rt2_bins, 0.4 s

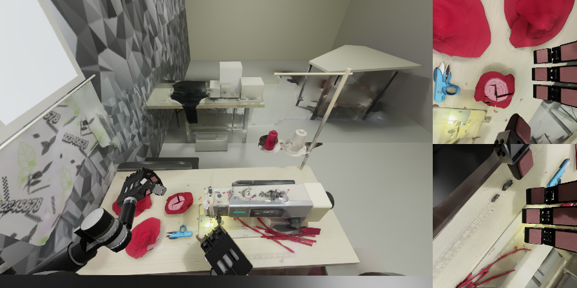R 331 12 60, 10 85 -52, 99 -12 -1, 36, tips -23 93 160, -29 125 153, -39 148 132, -36 168 107. L 579 274 145, 66 -74 -11, -49 -54 69, 59, tips -24 -97 159, -22 -158 170, -29 -180 147, -28 -199 118. Base. Camera 107 0 881, 73 1 -68, 0 -100 -1

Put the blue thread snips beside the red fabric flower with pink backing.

0 110 60 143 128 136 104 178 128 128 128 128 128 128 128 128 128 128 128 128 128 128 128 128 128 128 132 128 128 128 128 128 128 128 128 128 128 128 128 128 128 128
